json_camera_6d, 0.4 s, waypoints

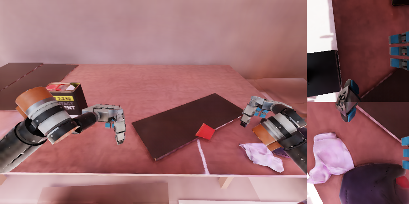R 498 103 752, -19 91 36, -83 5 -56, 140, tips -102 -34 150, -161 -197 129, -135 -219 125, -105 -236 123. L -160 146 636, -1 96 27, -41 -25 88, 105, tips -103 46 145, -134 170 142, -105 186 141, -74 199 139. Base. Head 0 36. Camera 615, 1 -81 -59
{"right": {"position": [0.498, 0.103, 0.752], "rotation": [0.526, 0.409, -0.746, -0.828, 0.047, -0.558], "gripper": 0.140, "thumb": [-0.102, -0.034, 0.150], "index": [-0.161, -0.197, 0.129], "middle": [-0.135, -0.219, 0.125], "ring": [-0.105, -0.236, 0.123]}, "left": {"position": [-0.160, 0.146, 0.636], "rotation": [-0.914, 0.097, -0.394, -0.406, -0.253, 0.878], "gripper": 0.105, "thumb": [-0.103, 0.046, 0.145], "index": [-0.134, 0.170, 0.142], "middle": [-0.105, 0.186, 0.141], "ring": [-0.074, 0.199, 0.139]}, "base": [0.000, 0.000, 0.000], "head": [0.000, 0.620]}

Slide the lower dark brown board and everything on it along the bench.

{"right": {"position": [0.497, 0.104, 0.752], "rotation": [0.528, 0.407, -0.745, -0.828, 0.051, -0.558], "gripper": 0.142, "thumb": [-0.102, -0.034, 0.149], "index": [-0.160, -0.196, 0.130], "middle": [-0.135, -0.219, 0.125], "ring": [-0.105, -0.237, 0.123]}, "left": {"position": [-0.159, 0.146, 0.635], "rotation": [-0.914, 0.098, -0.394, -0.405, -0.252, 0.879], "gripper": 0.107, "thumb": [-0.103, 0.046, 0.145], "index": [-0.134, 0.170, 0.142], "middle": [-0.105, 0.186, 0.141], "ring": [-0.074, 0.198, 0.139]}, "base": [0.018, -0.008, -0.001], "head": [0.000, 0.620]}
